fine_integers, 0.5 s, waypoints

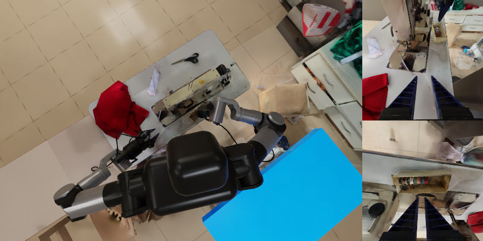R 294 -168 93, 15 9 -99, -50 86 0, 16. L 217 139 95, 42 -73 -53, -86 -50 0, 35. Camera 145 2 1131, 10 -3 -99, -22 -98 1
29353,-16835,9257,-7742,28733,734,1564,21724,13899,9504,20721,-11898,11463,3522

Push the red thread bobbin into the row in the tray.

done
